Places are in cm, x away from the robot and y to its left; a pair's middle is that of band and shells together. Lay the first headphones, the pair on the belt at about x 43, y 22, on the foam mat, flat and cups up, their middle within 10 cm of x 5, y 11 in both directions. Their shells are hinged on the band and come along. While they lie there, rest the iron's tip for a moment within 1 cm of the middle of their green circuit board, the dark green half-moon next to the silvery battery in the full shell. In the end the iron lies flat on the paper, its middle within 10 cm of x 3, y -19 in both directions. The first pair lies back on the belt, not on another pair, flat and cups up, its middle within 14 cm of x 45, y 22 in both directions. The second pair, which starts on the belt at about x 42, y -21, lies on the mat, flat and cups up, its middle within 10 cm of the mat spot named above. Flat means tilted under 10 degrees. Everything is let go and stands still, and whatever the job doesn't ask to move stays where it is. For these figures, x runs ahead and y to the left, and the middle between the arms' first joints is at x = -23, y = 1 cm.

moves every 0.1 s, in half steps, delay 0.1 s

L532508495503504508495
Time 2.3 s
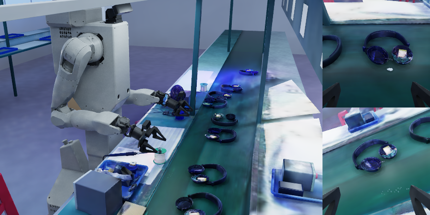C520 R504684624588533465455531416089e367677705 L549688744589534469467501406089e398678790

R497506497 L564518489507510514494
R499506496 L609520484511516519486
R499506496 L636516487513518519490
L651524483514520527485e707526525
L667532480515522531490e734510528
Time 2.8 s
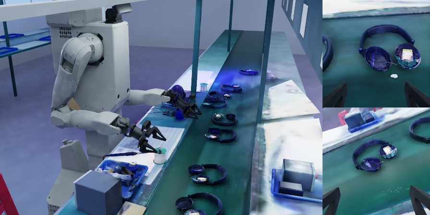C520 R504684624588533465455531416089e367677705 L564693741581547465459501409070e417683792

L684534480519524534485e758494530
L702536477520528537491e781472530
L698532483520526537489e773458526
L697530490520524537494e770442523
L664518500517518530500e722446519
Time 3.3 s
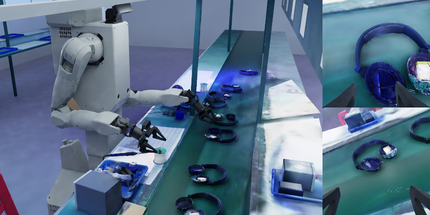C520 R504684624588533465455531416089e367677705 L585700736568561459448501415048e447684795

L632508507515512522500e674452516
L601498514512508517500e628460513
L567492516508504510500e583472510
L537486514
L506496506
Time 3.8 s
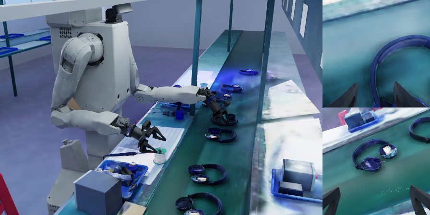C520 R504684624588533465455531416089e367677705 L604701736558571459442501419046e472678797

L496506499
L495506498
L497504499
hold
hold
hold
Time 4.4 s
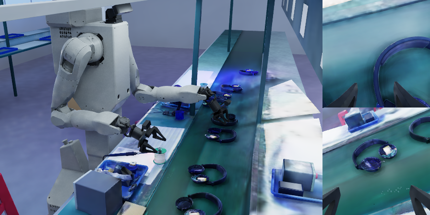C520 R504684624588533465455531416089e367677705 L604701736557571459442500419046e472678797

hold
hold
L512514493
L522528485500498500500
L524542483
L518544481
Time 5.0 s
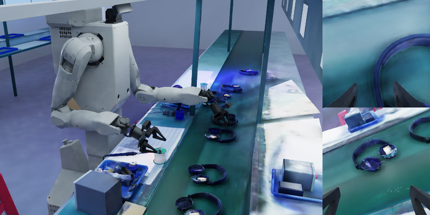C520 R504685624588533465455531416089e367677705 L605706735556572460442499418046e473678796

L509542490499498498481
L506534500502498499481
L504516501501498497465
L505504502501498497476
L502498499499500498489
